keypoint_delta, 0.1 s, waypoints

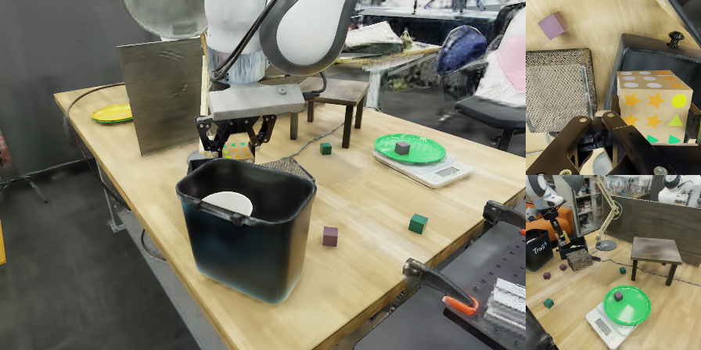R -55 294 578, -7 98 17, -95 -1 -30, 56. Camera 428, -1 50 87, 100 2 0

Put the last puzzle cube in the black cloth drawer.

R461498504472498492545500529
